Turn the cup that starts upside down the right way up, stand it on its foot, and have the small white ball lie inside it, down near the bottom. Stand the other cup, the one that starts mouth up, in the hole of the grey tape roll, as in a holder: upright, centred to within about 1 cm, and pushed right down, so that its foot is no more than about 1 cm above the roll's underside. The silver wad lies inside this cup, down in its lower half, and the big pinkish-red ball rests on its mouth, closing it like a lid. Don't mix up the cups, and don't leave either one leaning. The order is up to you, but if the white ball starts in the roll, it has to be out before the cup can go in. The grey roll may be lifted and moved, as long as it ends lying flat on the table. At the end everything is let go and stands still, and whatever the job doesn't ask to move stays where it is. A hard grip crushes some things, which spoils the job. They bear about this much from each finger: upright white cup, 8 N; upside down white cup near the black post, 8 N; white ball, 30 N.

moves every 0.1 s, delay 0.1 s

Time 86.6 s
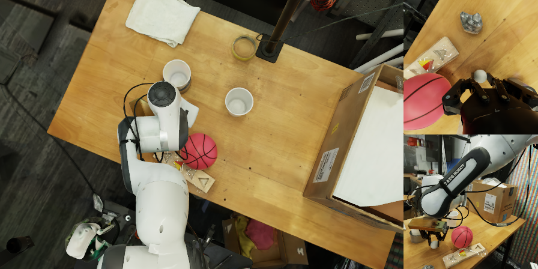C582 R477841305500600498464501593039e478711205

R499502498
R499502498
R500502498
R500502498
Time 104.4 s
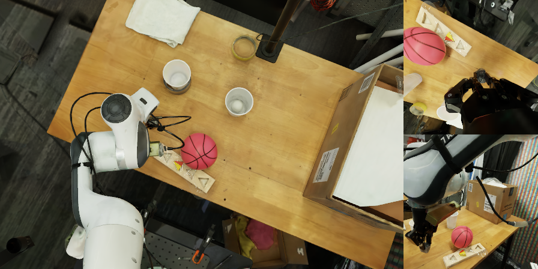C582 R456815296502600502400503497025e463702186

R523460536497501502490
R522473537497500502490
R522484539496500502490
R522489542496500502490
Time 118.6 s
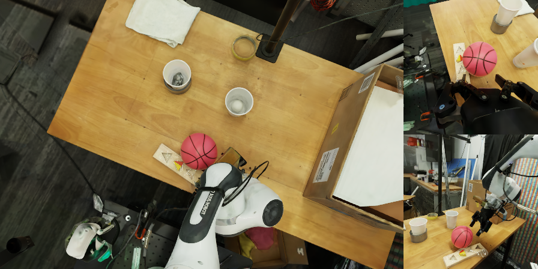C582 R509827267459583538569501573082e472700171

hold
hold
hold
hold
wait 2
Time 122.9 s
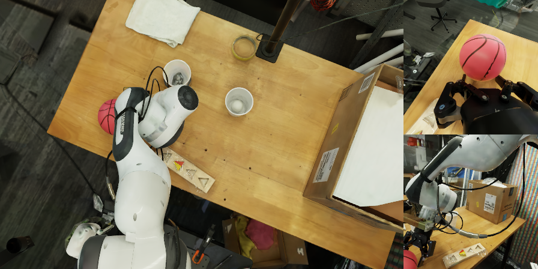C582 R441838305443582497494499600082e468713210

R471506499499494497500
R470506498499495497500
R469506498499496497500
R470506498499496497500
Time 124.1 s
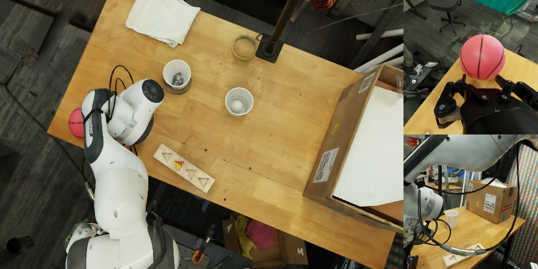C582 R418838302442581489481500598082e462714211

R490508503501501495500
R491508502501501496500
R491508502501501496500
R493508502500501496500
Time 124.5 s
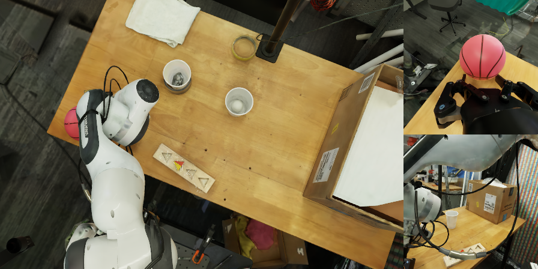C582 R415838301443581488480500598082e461714211

R495508503500502496500
R497508503500502496500
R498508503501502496500
R499508504501502496500
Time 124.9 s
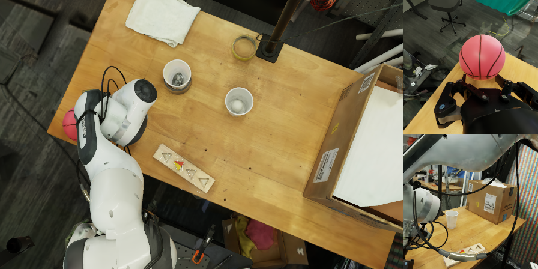C582 R414838301443581488480501598082e461714211

R499508504501502496500
R499507503501501496500
R500506501500500497500
R502503500
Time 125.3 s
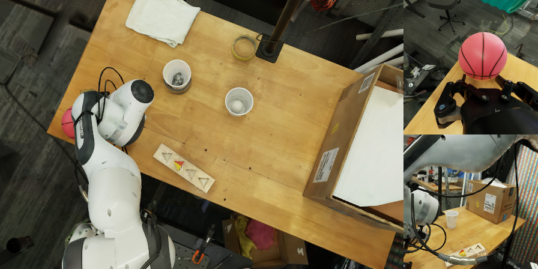C582 R413840302445583489481500598082e460715212

R503501500
R504499501
R503499501
hold
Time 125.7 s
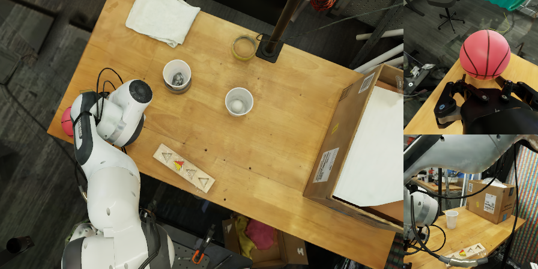C582 R414840302446583489482501598082e460715212

hold
R499499499
R499499499
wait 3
R492499498
R484498497499500501500
R476498496
R471498496
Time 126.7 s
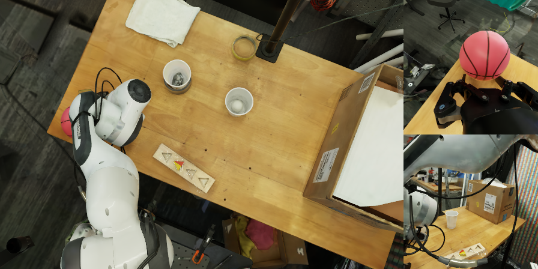C582 R412840302446583489481501598082e459715212

R469499496
R468499496
R468500497
R467500498501503501500
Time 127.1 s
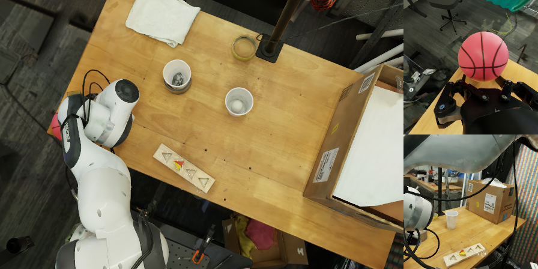C582 R404839300446583487479502598082e457715212

R468501499501503501500
R469501499501503501500
R473502499501503501500
R476502500501503502500
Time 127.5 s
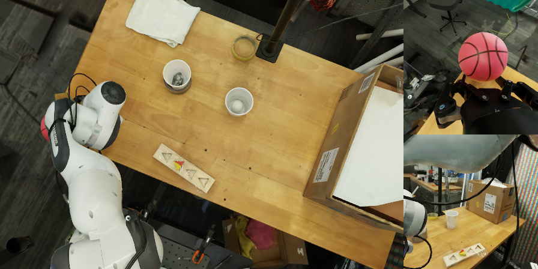C582 R395839298447584487479502598082e454715212

R479502501501503502500
R481502502501503502500
R483501502501503502500
R483501502501503502500
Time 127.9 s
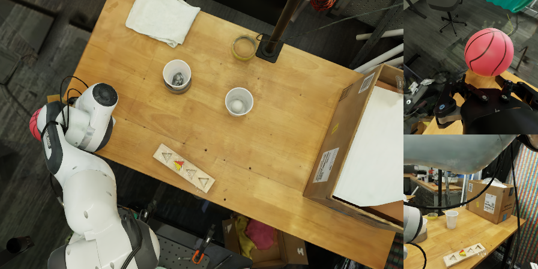C582 R391839297447583487479503598082e453715212

R484501502501503501500
R485501503501503501500
R486501503502503501500
R486501503502503501500
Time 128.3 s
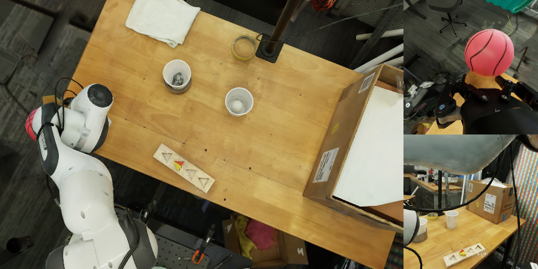C582 R388839297447583487480503598082e452715212

R489501503501503502500
R491501503501503502500
R493501503501503502500
R494501503501503502500
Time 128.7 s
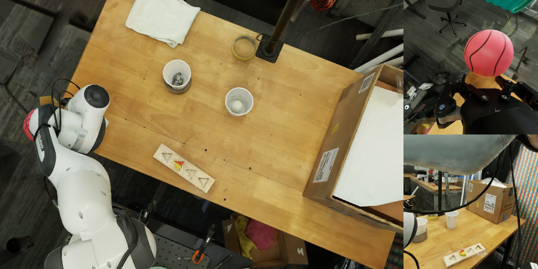C582 R386839296447584487480502598082e451716212

R506496505501503501500
R517491507
R528473508502502495500
R537454508503501489500
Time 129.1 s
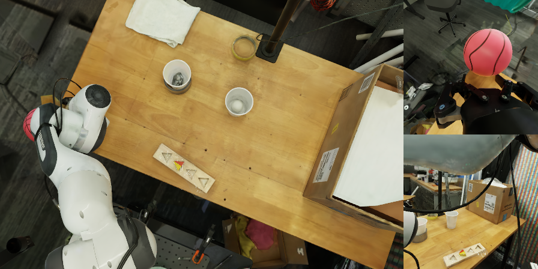C582 R389839299447584489482501598082e452714210

R540438505503501484500
R539427500503500482500
R527444495502500487500
R516465491500500493500
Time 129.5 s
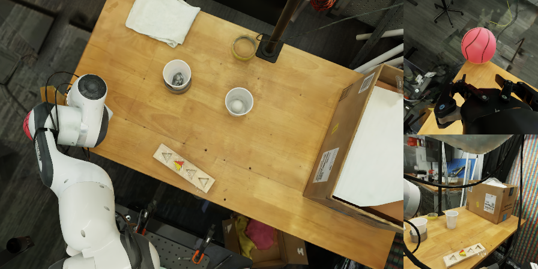C582 R400822303461592493482500598082e454710204

R509487490499500497500
R507500490
R506504490
R505503491
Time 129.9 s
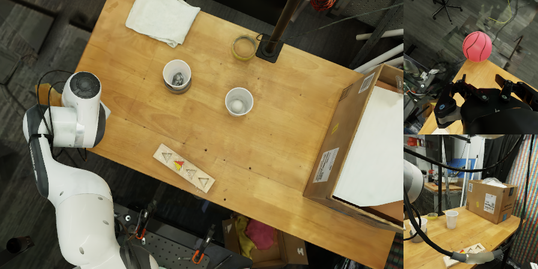C582 R401818302462592494483499598082e454708200

R504501493
R503499495
R502498496
R501497497
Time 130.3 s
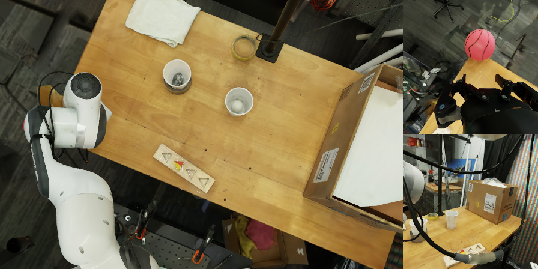C582 R402819301463593492482501598082e454708200

R500497498
R500497499
hold
hold
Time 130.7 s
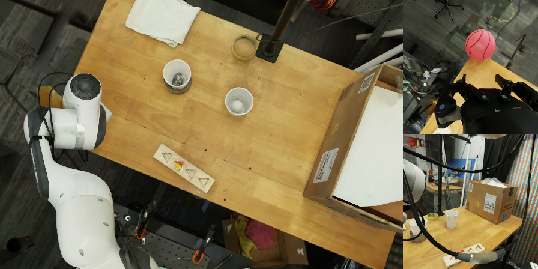C582 R402818300463593492482501598082e454707199

hold
hold
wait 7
R489487500500503499460
R478474499500507498460
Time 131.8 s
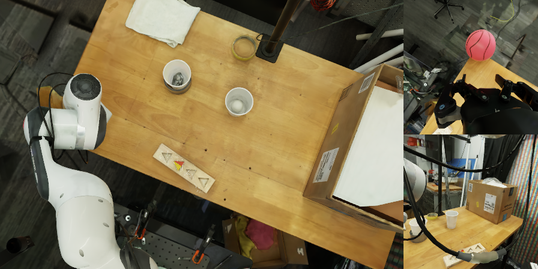C582 R402818300463593492483501598080e454707199

R465469499500510497460
R456468499500511497460
R463476499500509498460
R461487501500509498460
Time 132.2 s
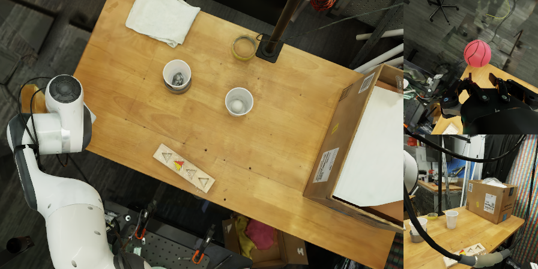C582 R393811299466594496492501600047e453706196

R460496504500510498460
R464500506501509499466
R461503509502509499475
R463504511502508499484
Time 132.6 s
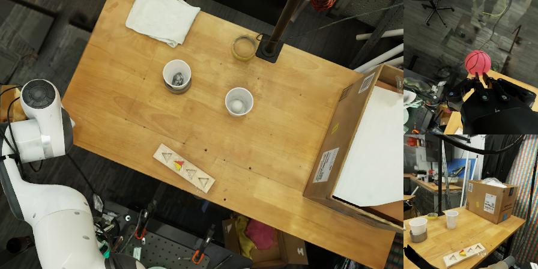C582 R383808297468595498501503600011e450706195

R464505512502508500493
R467505513502507500500
R475504513502505501500
R478505513502503501500
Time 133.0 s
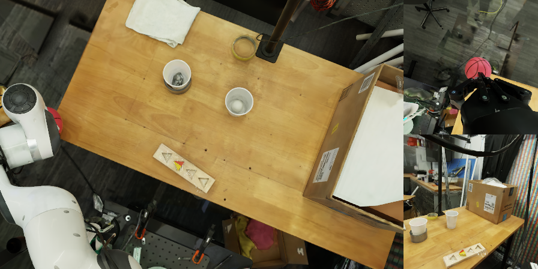C582 R375809297471596500508502600000e448707196

R481506513502502502500
R481506513
R481507512502502502500
R480507512
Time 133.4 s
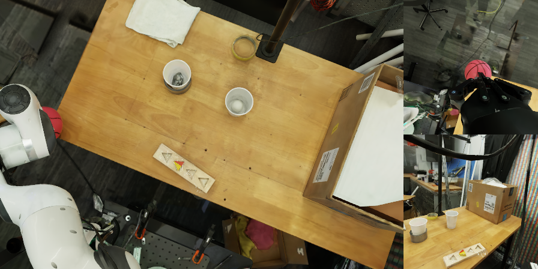C582 R372810298471596501510502599000e446708197

R480507512
R480506511
R483505511
R486503511
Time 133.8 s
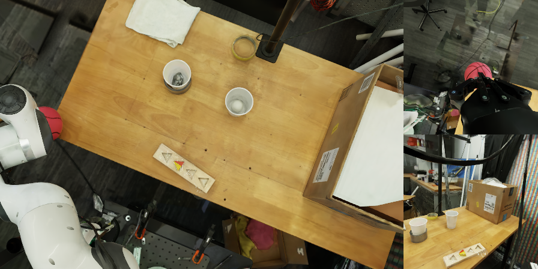C582 R370812298471596501510502599000e445709199

R489502511
R490502511
R490502510
R490502510
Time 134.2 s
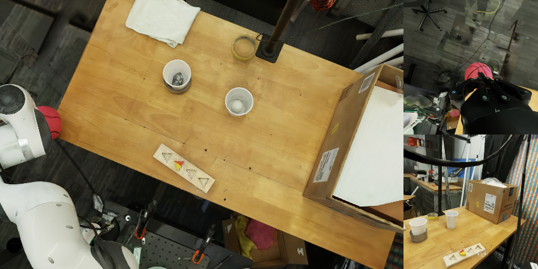C582 R369812299470596501511502599000e445709199

R491502508
R494502506
R498501504
R500500502
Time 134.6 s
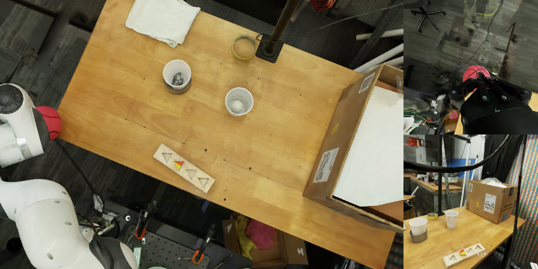C582 R366812300469595503511501599000e444710201

R502499501
R502498499
R501499499
R501499498
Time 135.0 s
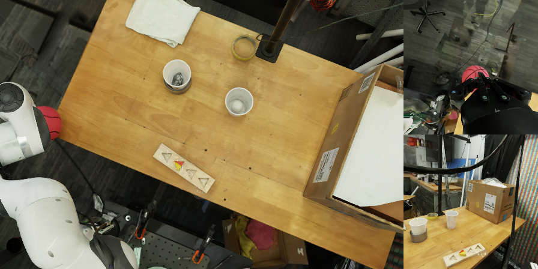C582 R366812301469595503511501599000e444710201

R501499498
R501499498
R501499498
R501499498
R501499498
R504506496
R508512494
R511514492
R513514492
R513509491
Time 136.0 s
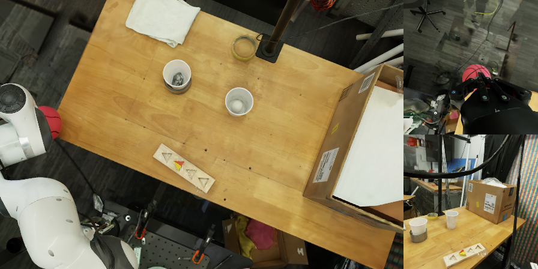C582 R368815300470595502512501599000e444710201

R513504491
R513500490
R513499488
R513499488
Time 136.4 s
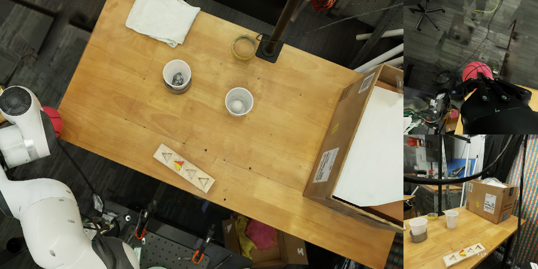C582 R371817299470596502512501599000e445710201

R512499488
R510499489
R509500489
R509500490
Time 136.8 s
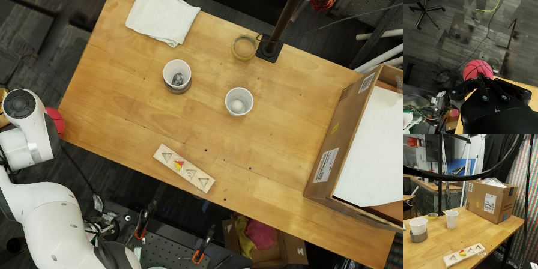C582 R374816298471596502512501599000e446709199

R508500490
R507500492
R505500493
R503500494
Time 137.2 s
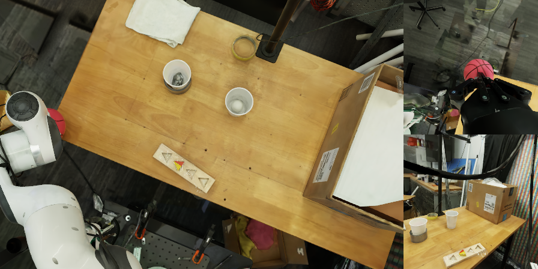C582 R375816296471596502511501599000e447708197

R502500495
R502499495
R502499496
R502499497
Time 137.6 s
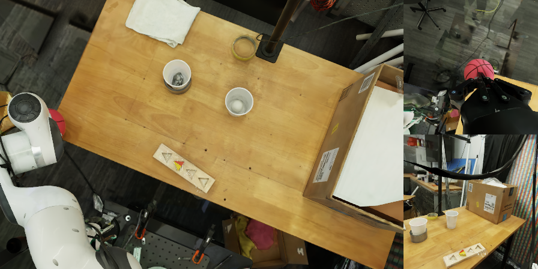C582 R376816295469595502511501599000e447707196

hold
hold
hold
hold
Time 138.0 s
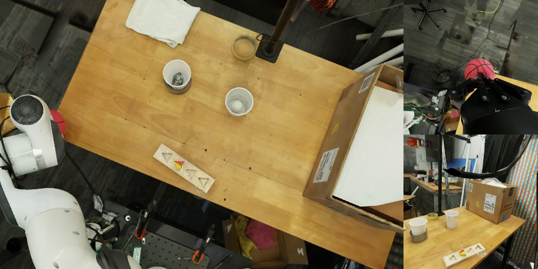C582 R376816295469595503511501599000e448707195

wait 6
R502501500
R504501499
R506502498
R508502496
R508501496
R508500495
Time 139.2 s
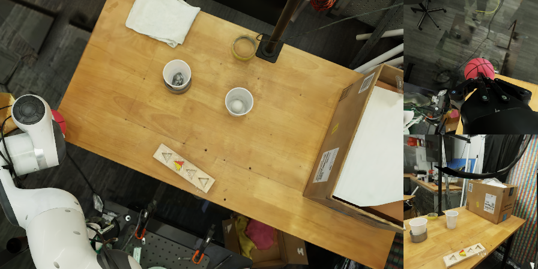C582 R377817295469595503511501599000e448707195

R507496495
R506493495
R508488495500500499540
R510485495499499500540
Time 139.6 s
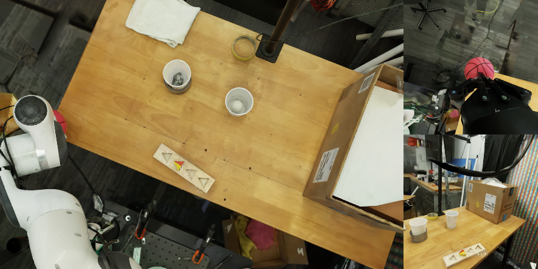C582 R378815295469595503511500599002e449706194

R517485496499497500540
R522486495498496500540
R523488494498496500540
R518492493497497500540
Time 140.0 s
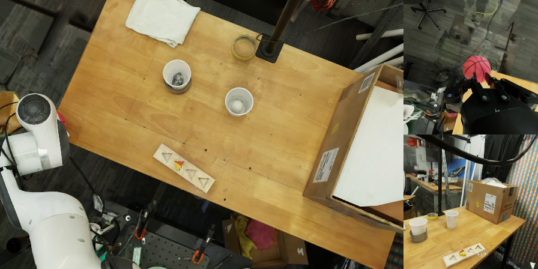C582 R382812296468595504509499600032e450705192

R514494492497497500540
R512495491497497500537
R511495492497497500529
R512495492497497500520
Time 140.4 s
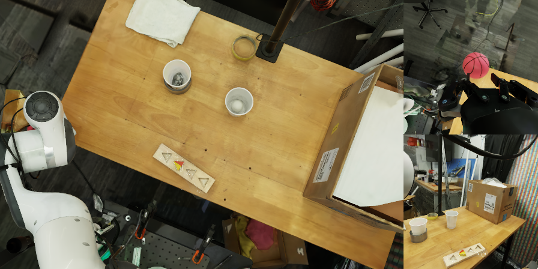C582 R386810296467594503507499600066e452704191

R512494492497497500511
R512494493497497500500
R511495492497497500500
R508496492497498500500
